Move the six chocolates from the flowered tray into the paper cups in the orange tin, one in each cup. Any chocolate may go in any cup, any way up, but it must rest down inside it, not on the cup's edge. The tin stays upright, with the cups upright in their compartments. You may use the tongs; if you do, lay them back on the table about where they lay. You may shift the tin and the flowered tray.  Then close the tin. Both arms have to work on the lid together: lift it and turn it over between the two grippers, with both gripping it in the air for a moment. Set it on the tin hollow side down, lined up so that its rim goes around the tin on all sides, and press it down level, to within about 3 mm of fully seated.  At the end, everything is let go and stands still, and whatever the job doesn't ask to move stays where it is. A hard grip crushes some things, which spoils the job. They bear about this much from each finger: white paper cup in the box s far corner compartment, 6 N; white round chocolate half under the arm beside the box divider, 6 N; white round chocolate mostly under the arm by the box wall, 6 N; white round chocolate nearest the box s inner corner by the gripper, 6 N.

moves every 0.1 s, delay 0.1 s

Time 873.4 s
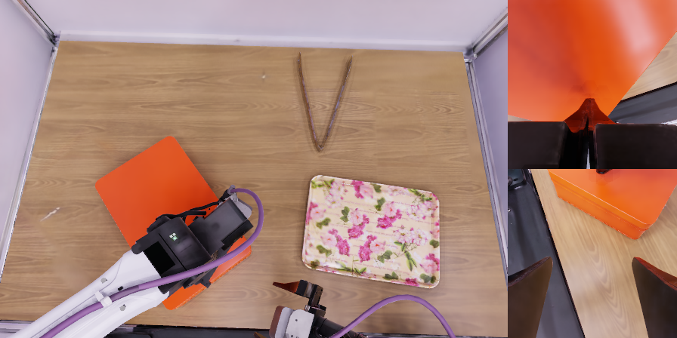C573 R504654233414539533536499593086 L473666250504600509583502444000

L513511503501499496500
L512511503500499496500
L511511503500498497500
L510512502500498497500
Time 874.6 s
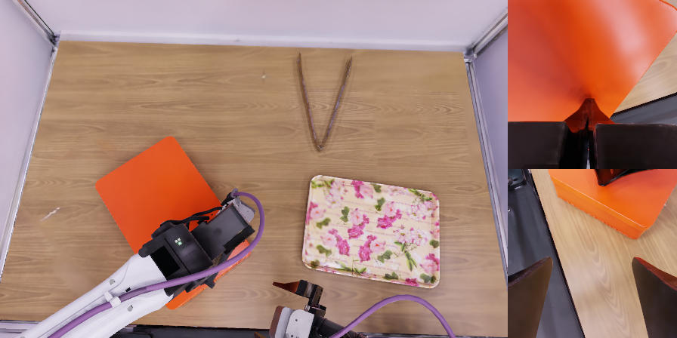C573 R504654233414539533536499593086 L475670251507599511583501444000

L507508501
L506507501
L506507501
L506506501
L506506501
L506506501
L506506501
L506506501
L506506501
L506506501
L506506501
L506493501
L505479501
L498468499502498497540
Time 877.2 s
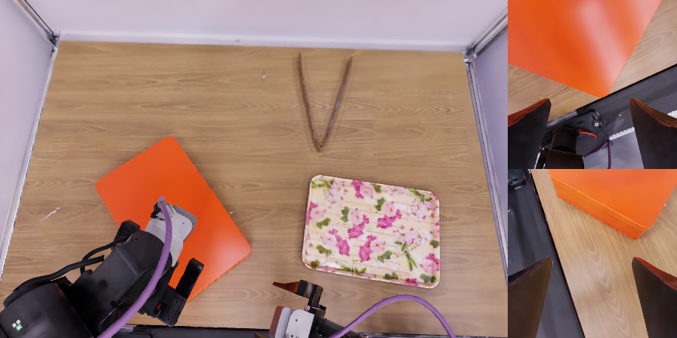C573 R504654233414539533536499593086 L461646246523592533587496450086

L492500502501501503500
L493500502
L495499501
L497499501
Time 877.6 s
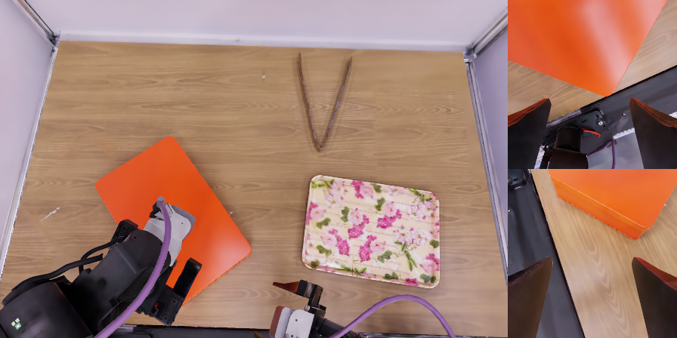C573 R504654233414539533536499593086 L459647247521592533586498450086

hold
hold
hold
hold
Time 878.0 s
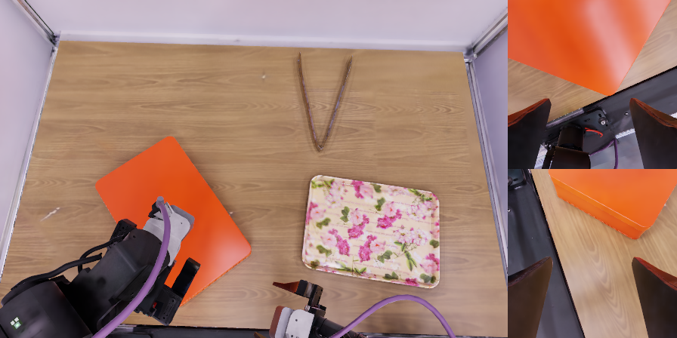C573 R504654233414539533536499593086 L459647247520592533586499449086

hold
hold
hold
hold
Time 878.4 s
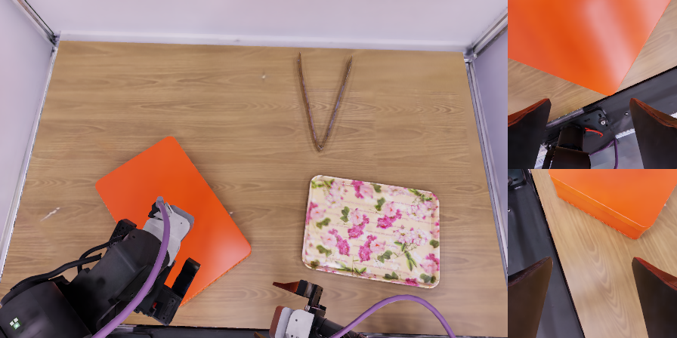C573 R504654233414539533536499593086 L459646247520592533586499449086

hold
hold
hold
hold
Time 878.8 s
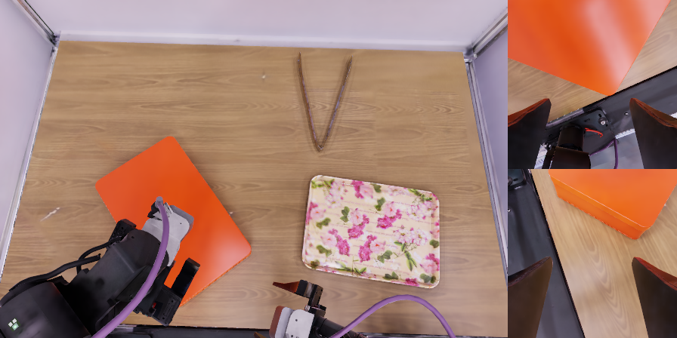C573 R504654233414539533536499593086 L459646247520592533586499449086

hold
hold
hold
hold
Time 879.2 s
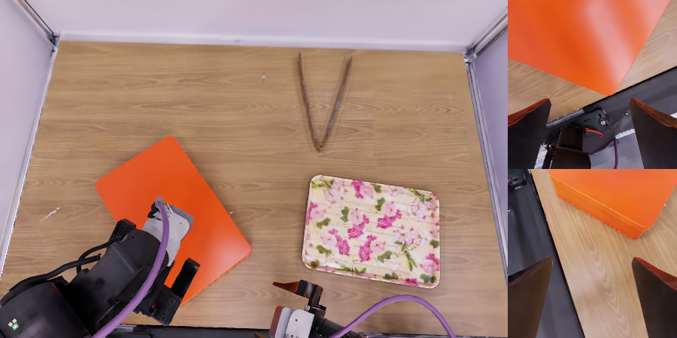C573 R504654233414539533536499593086 L459646247520592533586499449086

done
